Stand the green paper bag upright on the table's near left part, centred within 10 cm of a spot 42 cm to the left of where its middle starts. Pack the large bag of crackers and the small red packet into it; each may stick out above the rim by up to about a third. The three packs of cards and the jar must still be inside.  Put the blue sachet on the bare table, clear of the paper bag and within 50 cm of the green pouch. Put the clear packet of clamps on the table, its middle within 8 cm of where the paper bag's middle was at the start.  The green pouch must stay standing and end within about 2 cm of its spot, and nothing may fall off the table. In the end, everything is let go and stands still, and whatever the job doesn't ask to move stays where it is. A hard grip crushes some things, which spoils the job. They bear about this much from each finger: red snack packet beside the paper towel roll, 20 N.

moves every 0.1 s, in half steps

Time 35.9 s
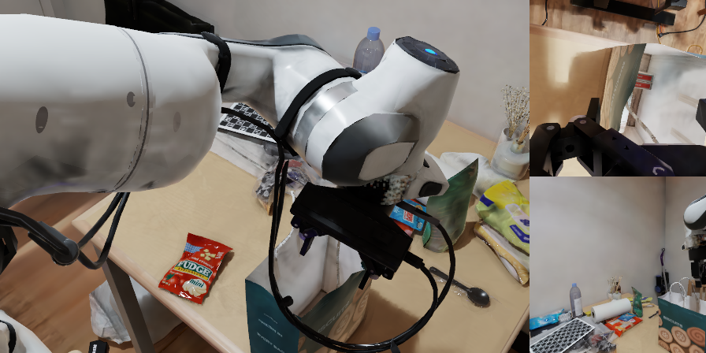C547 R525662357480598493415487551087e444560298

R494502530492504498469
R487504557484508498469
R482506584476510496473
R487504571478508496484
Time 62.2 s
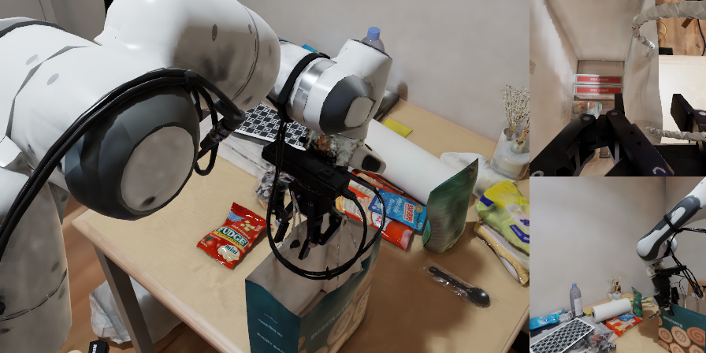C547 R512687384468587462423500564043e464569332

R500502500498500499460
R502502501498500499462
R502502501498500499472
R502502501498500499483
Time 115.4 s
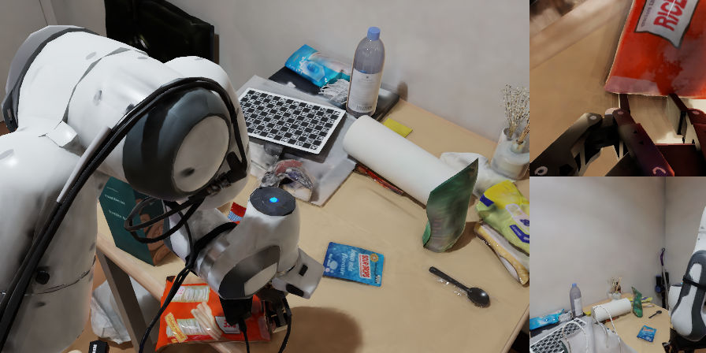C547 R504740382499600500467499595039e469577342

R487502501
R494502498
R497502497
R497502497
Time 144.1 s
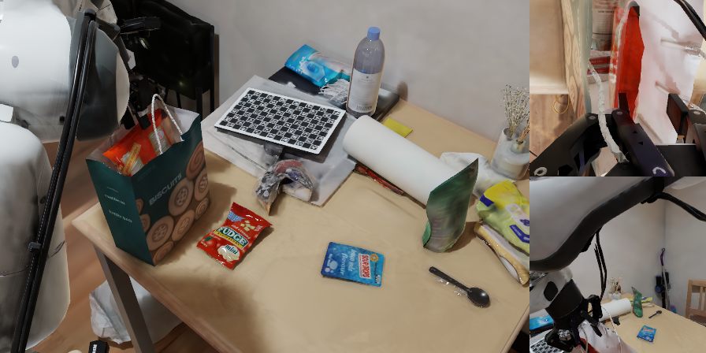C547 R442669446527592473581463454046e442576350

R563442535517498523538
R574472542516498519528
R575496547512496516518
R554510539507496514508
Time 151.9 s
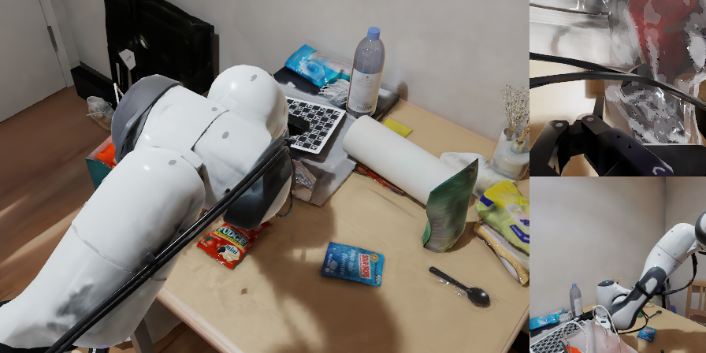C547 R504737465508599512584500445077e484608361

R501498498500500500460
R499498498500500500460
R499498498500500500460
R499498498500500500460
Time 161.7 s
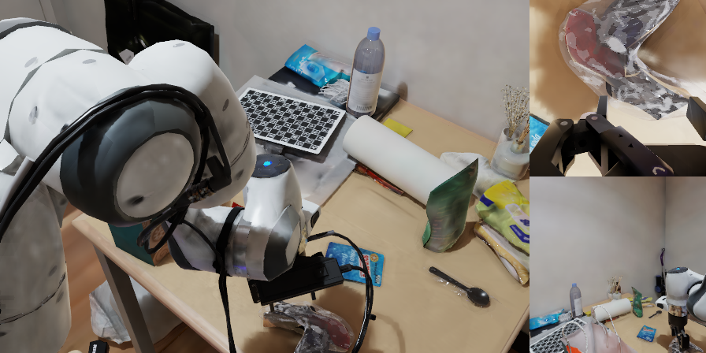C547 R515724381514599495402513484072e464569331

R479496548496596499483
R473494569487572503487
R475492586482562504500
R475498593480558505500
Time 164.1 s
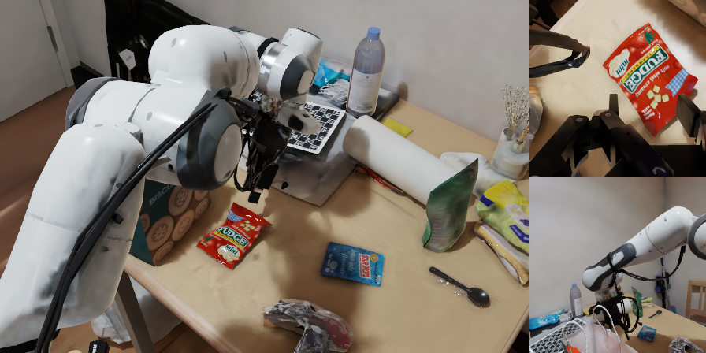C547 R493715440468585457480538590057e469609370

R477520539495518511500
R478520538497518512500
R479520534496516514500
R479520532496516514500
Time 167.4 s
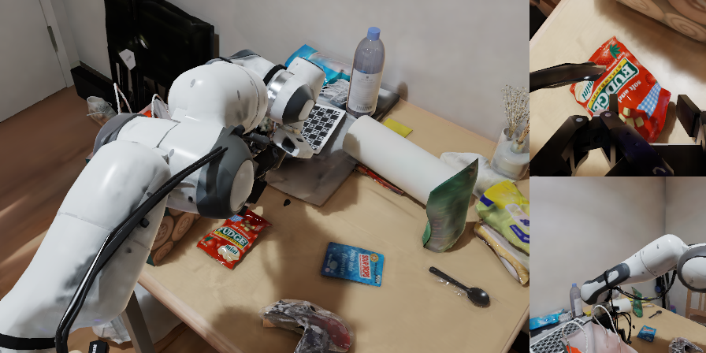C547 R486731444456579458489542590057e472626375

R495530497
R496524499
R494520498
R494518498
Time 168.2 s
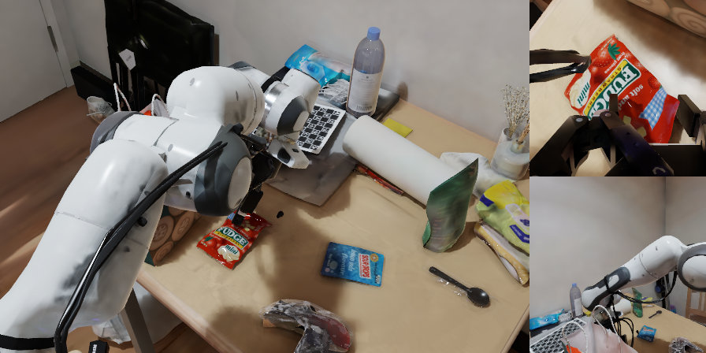C547 R484736442457579457489542590057e471626375

R500504506
R502504509
R500504506
R499502504
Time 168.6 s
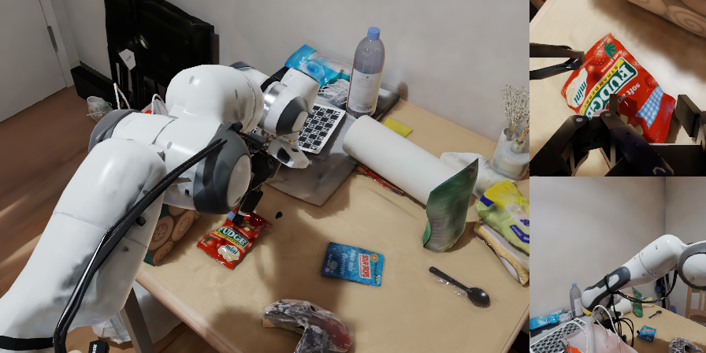C547 R485736442458581459490541591057e471625375

hold
hold
R500500500500500500460
R500500500500500500460
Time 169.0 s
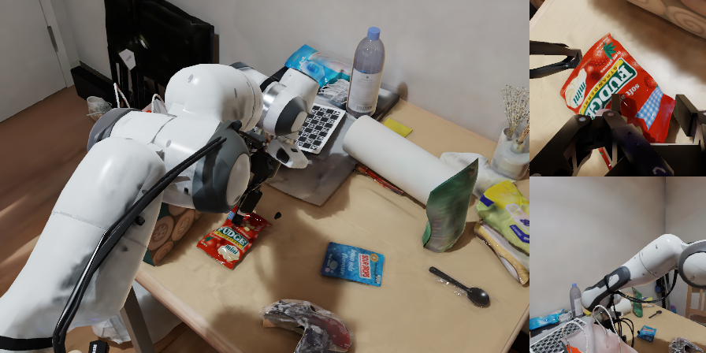C547 R484736442458581459490541591048e470624375

R500500500500500500460
R500500500500500500460
R500500500500500500467
R500502500500500500471
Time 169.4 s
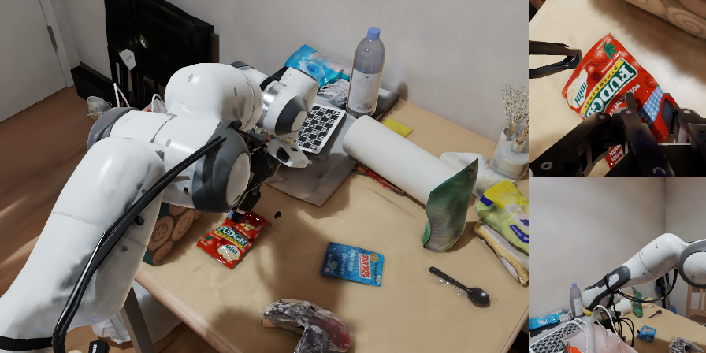C547 R484736443458581459490540591028e470624374

R500504500498500499471
R500504500498500499472
R500504500
R500504500
R500504500
R500504500
R500504500
R500504500
R500504500
R502504501
R502504501
R504504501
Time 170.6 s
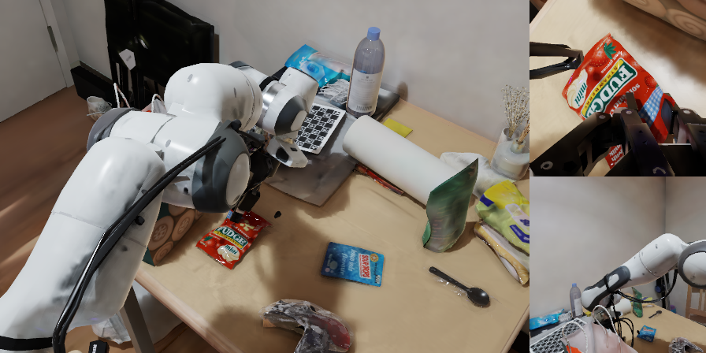C547 R484736443458581459489541591028e470624375

R504504501
R504504501
R504504501
R504504501
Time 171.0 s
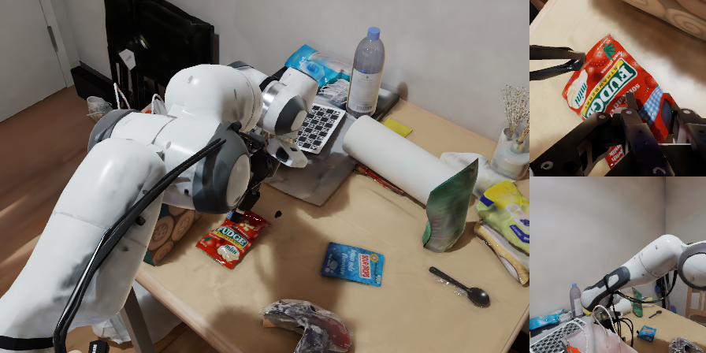C547 R484736443458580458490541590028e470625375

R504502501
R504502501
R504502501
R502454501
R500406500
R489364495509488506490
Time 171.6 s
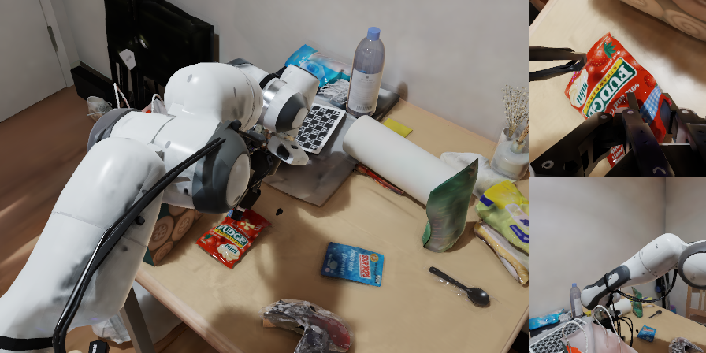C547 R485733444458581459490541591024e470623374

R476330488515476512474
R475356479513478512476
R464350466516470517477
R456346457520464520477
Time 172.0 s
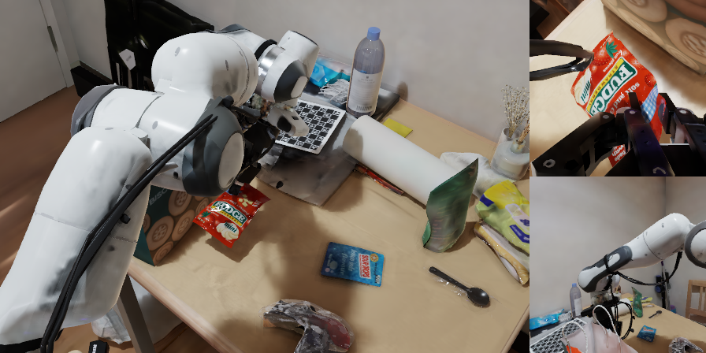C547 R483715446458583462478531592023e468611371

R447334451523458523490
R457366453516468519490
R458358449518466519490
R456352447522462520490
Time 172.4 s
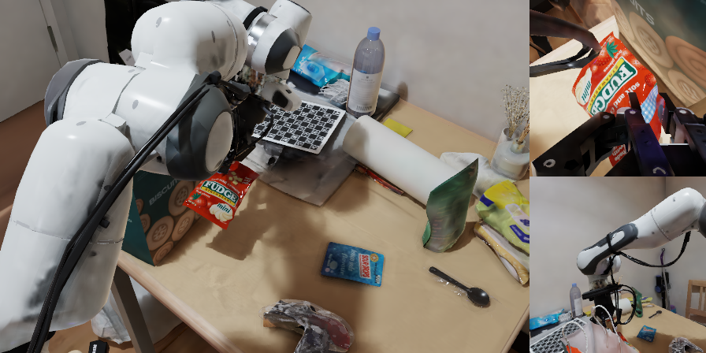C547 R478697445458583464461519590022e466599365

R452336448525456523490
R461368450518468517490
R461362450518466517490
R458358449522462520490
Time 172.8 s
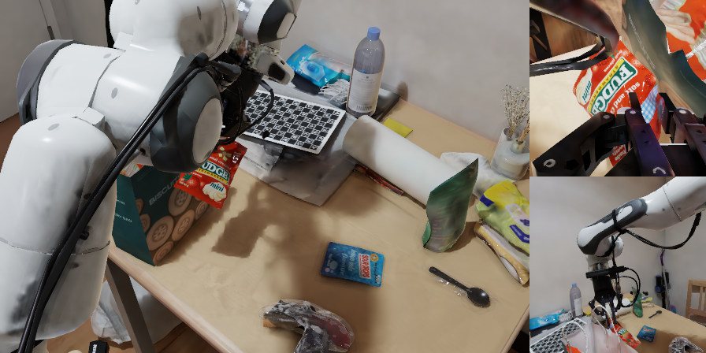C547 R473679443457583466445506583022e464589359

R453350450525458523490
R450342454527456524490
R449348458529456524490
R446356461528456526490
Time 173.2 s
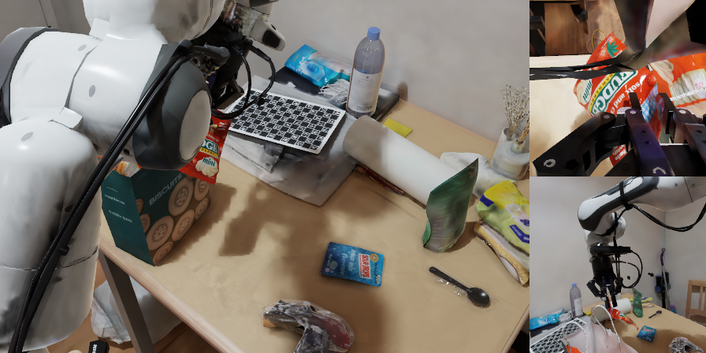C547 R468659441456584468429489569022e461582353

R435364472528456526490
R424370484526458526490
R413400500521466522490
R414430510514474516490
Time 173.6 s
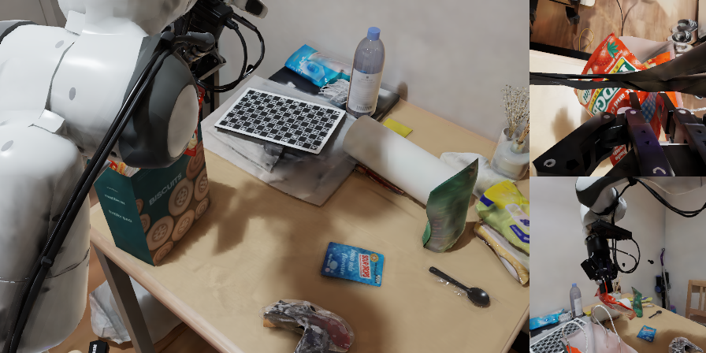C547 R459644441453583470419474553022e459578349

R422456512509482513490
R445472504506486510490
R453480504502490509490
R461484506502494507490
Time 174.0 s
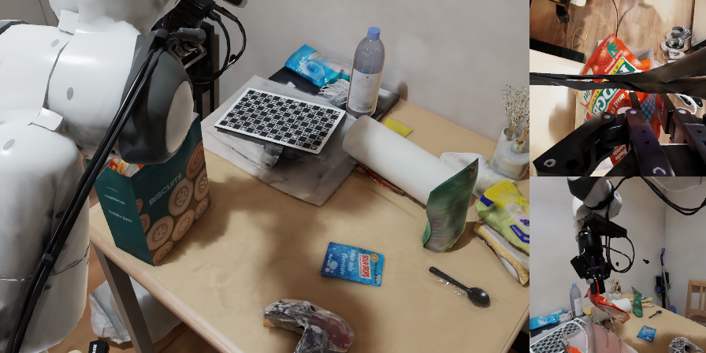C547 R451642444453583469417471548022e458579350

R461486506500496506490
R463484507
R465484507
R465482505
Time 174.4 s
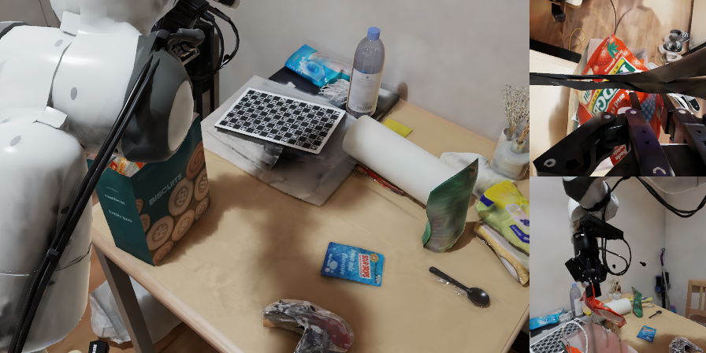C547 R448643446452582469417470546021e457580352

R467480506
R467480506
R467480506
R472480503
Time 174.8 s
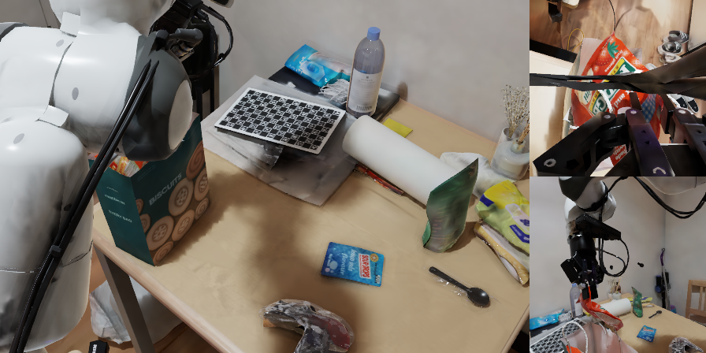C547 R445644447452582468417470546021e457581353

R479480501
R484480500
R484480498
R484480498
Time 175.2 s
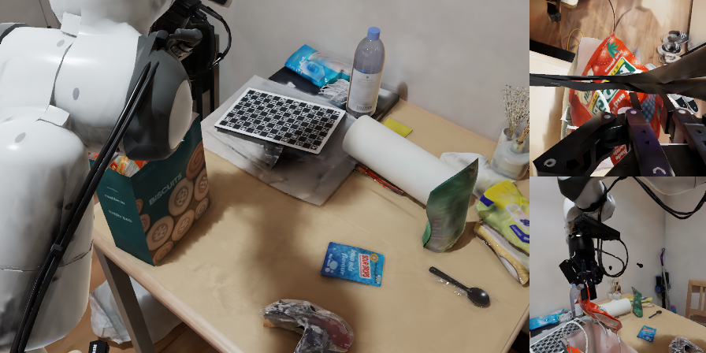C547 R444644447452582468417469546021e457581354

R485478496
R486480496
R491484494
R496488491
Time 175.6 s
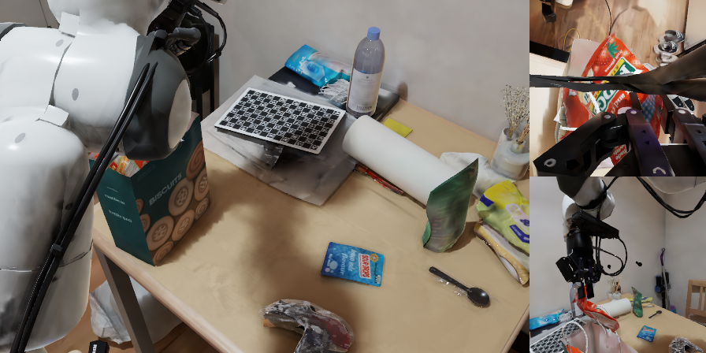C547 R442642448451582469417469547021e456581353

R501492490
R503496490
R503500490
R503502490
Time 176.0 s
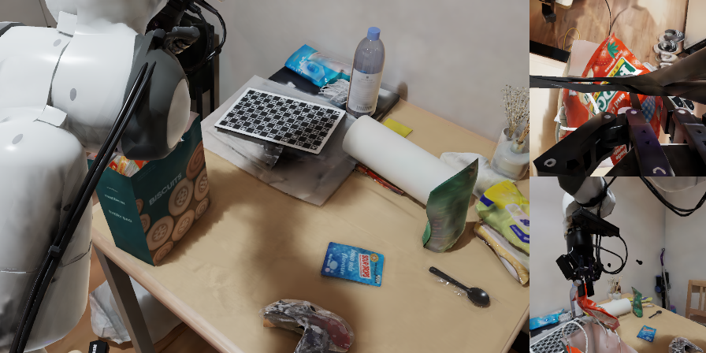C547 R443641448451582469417469547021e456580353

R500504492
R500502494
R499502496
hold
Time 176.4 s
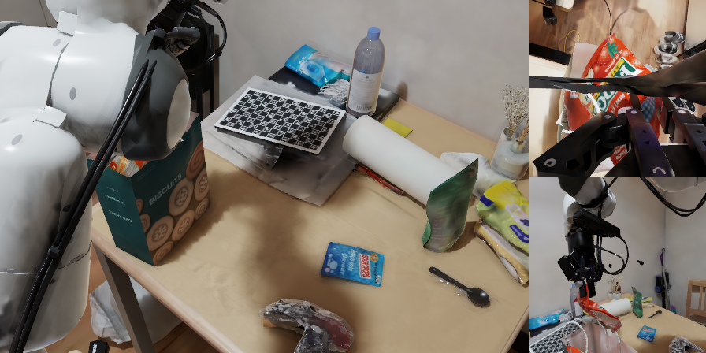C547 R443641447451581469418469547021e456580353

hold
hold
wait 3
R498522501510510509490
R498544501517522515490
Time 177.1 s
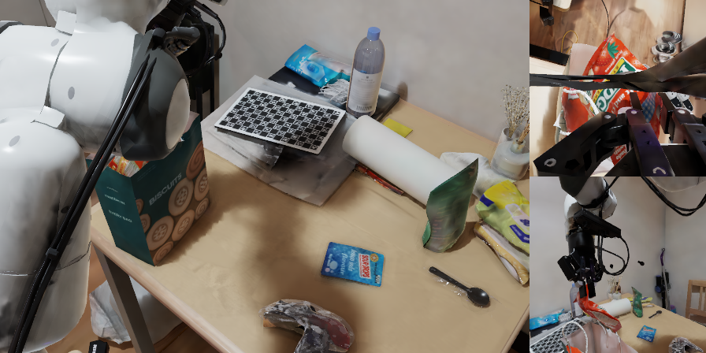C547 R442642447449581471420466549021e456579351

R501572496522518510490
R504592485520508501490
R501574482516502496490
R496576482517496492490
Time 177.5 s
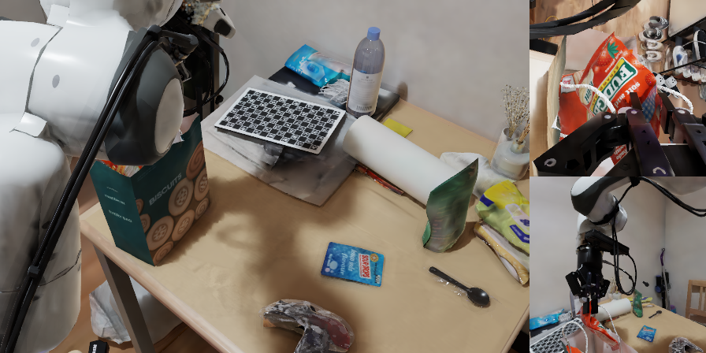C547 R443654446445581480423460550021e456575346

R497578487518492488490
R498566491518492488490
R503570490516490486490
R507570489515488483490
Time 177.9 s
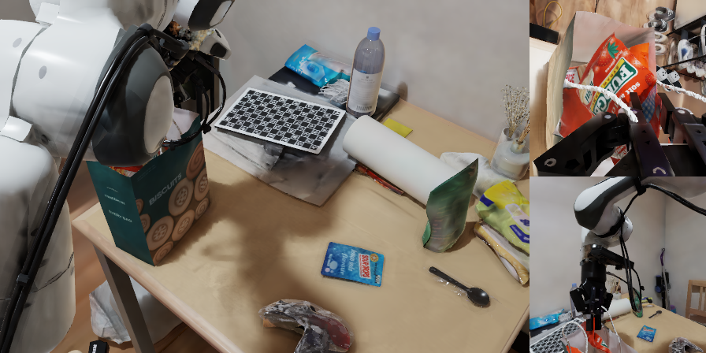C547 R442664444447583484421459546020e454573343

R508560492515488483490
R508554494512488485490
R509546496510490484490
R509538498510490484490
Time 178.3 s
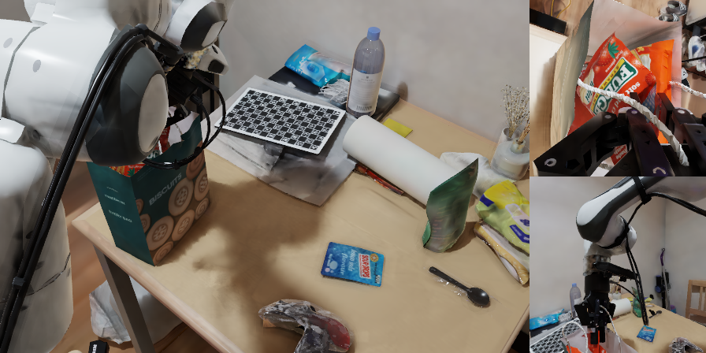C547 R442672442451586485418461542020e453572342

R510526501508492486490
R508522502507492487490
R509518505507492487490
R509520505509492488490
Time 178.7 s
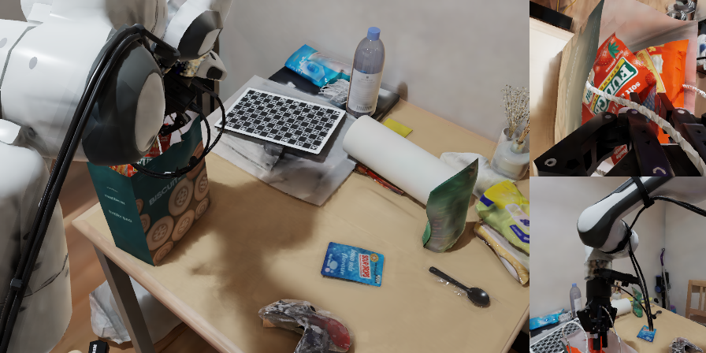C547 R442676441454588486416463540020e453571341

R509520506509492488490
R507520504507492489490
R507520506507492489490
R506514508507492489490
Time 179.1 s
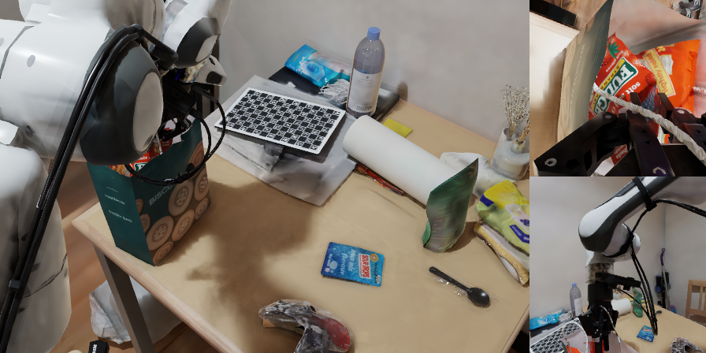C547 R443679440456589486415464539020e452571341

R506510510506492491490
R506506510506494491490
R505502512506494493490
R505502512506494493490
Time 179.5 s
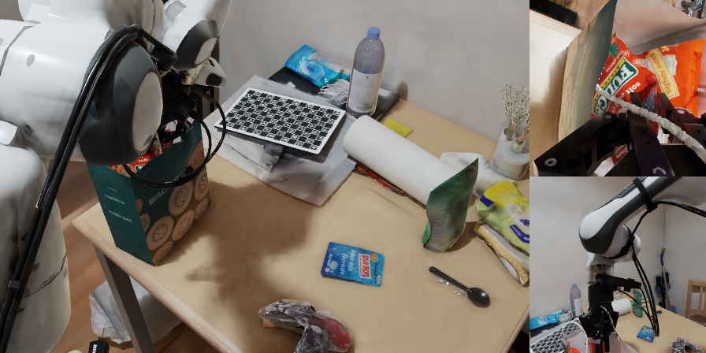C547 R443679440457589487415464538020e452571341

R505502512506494493490
R503500511504494493490
R502500507503496495490
R501500504
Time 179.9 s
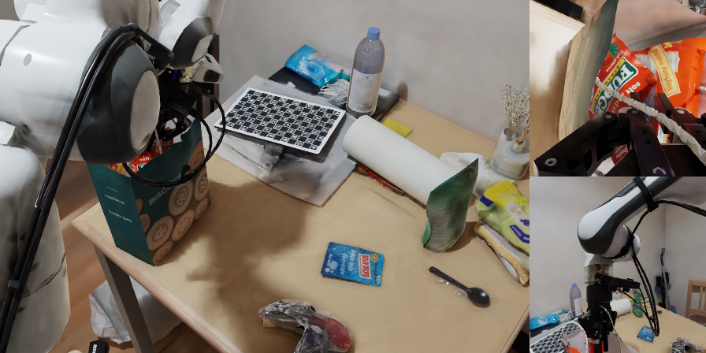C547 R443680441460591487413466535019e452571341

R503500505
hold
hold
hold
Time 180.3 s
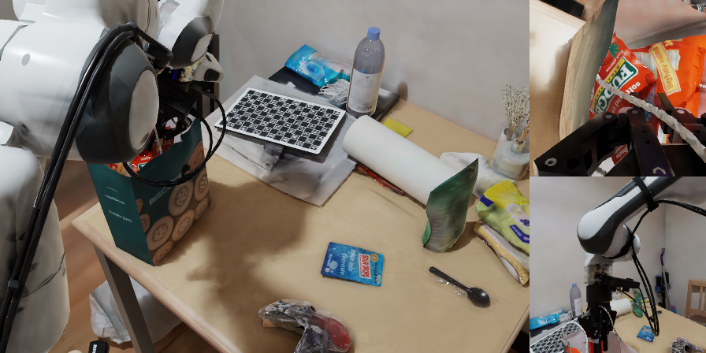C547 R443679442460591488412467535019e452571341

hold
hold
R500500500499500502514
R498500499499500502512
R498500499499500502512
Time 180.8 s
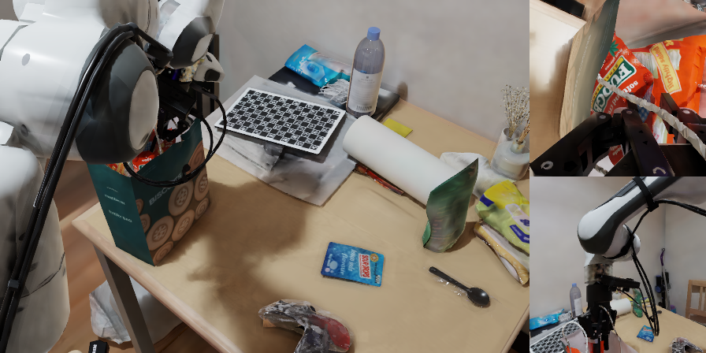C547 R444680442460591488412467535029e452571341

hold
hold
hold
hold
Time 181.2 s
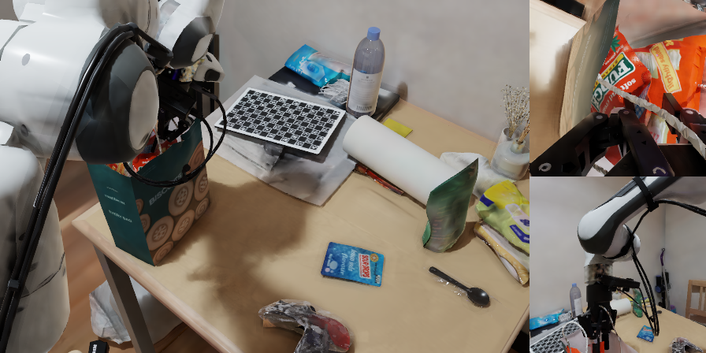C547 R444680442460591488412467535032e452571341

hold
hold
hold
hold
R498476499495504505500
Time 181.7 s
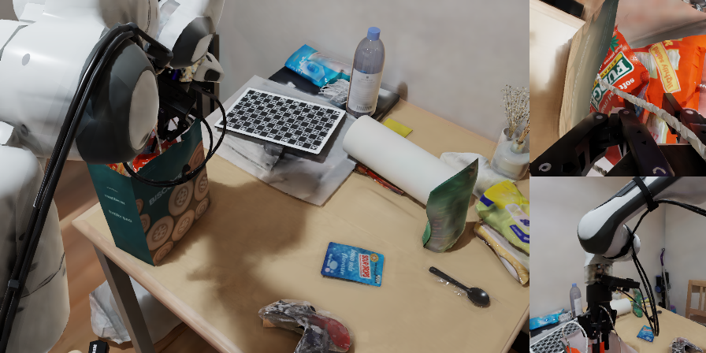C547 R443679442460591488413466535032e452571341

R498454499491508510500
R501430502488510513500
R504416507486514513500
R508402523484516514540
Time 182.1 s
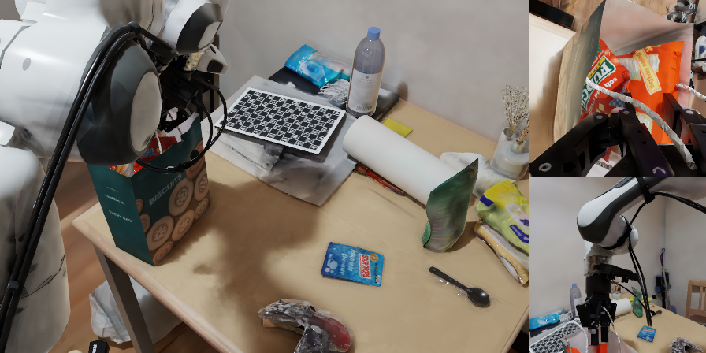C547 R443671442454587485416462539033e453571341

R509392536481518516540
R513388553479520517540
R516390566478520519540
R517426554482514514533
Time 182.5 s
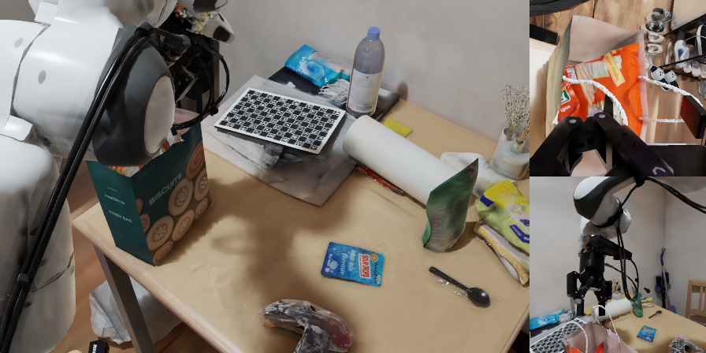C547 R443654447445582483423458548069e455573344

R514462539487510509523
R510490523491506504513
R505500514491506502500
R502498507491506502500
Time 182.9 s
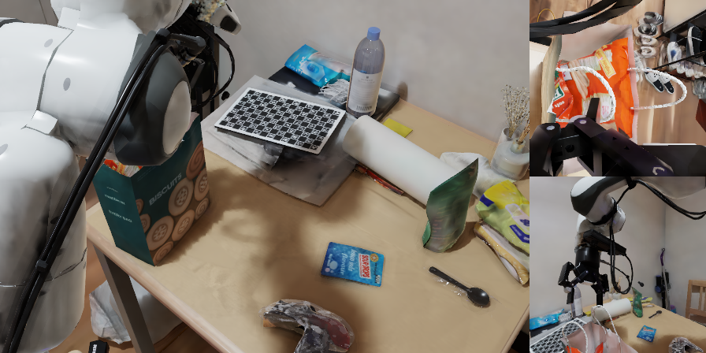C547 R445652451443580482425457550087e458577348

R501494504492506500500
R501494502496504501500
R501496502
hold
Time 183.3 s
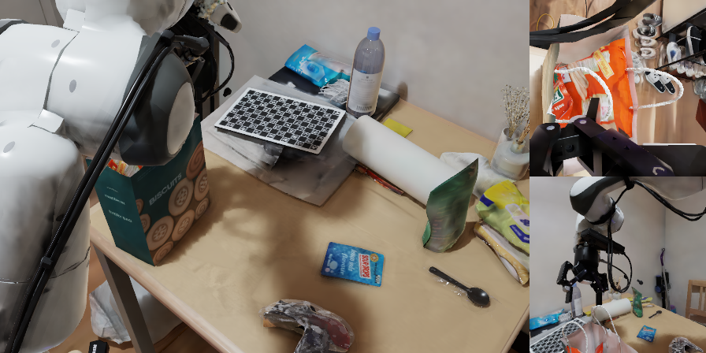C547 R445651451442579481426458552087e458578349

hold
hold
hold
hold
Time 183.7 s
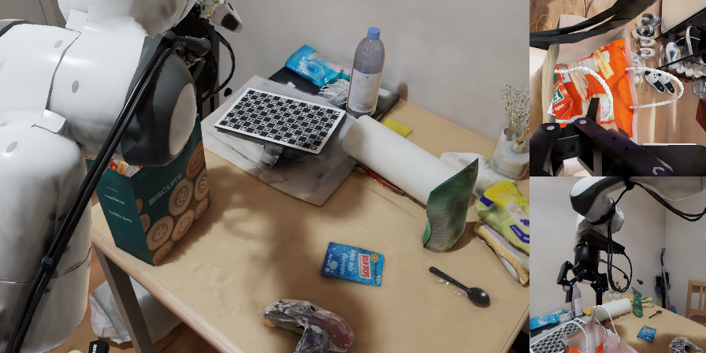C547 R445651451442579481426458553087e459578349

hold
hold
hold
hold
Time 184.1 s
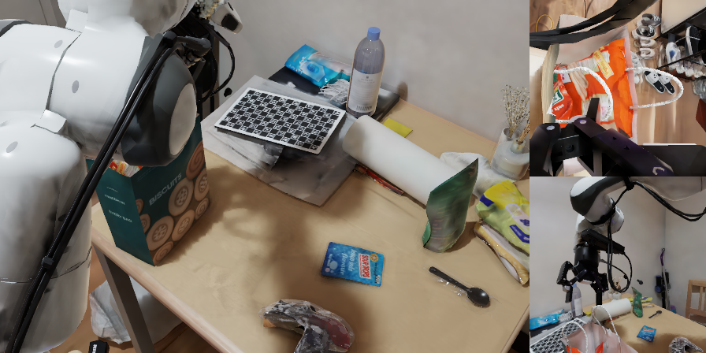C547 R445651451442579481426458553087e459578349

hold
hold
hold
hold
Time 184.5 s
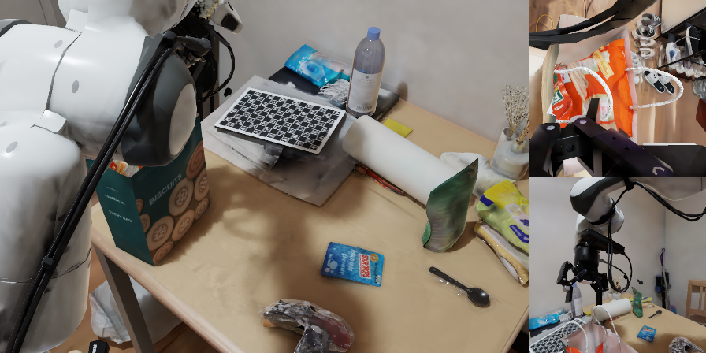C547 R445651451442579481426458553087e459578349

hold
hold
hold
hold
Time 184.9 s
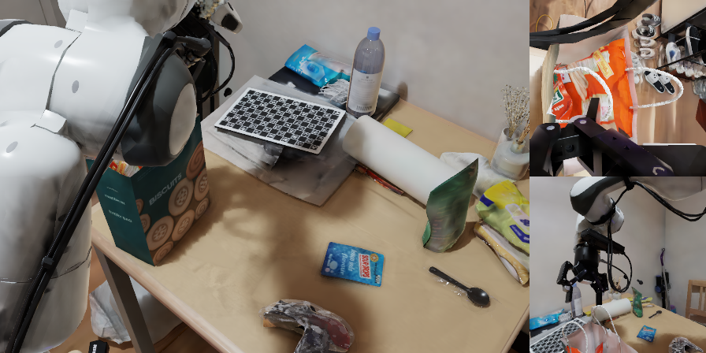C547 R445651451442579481426458553087e459578349

done
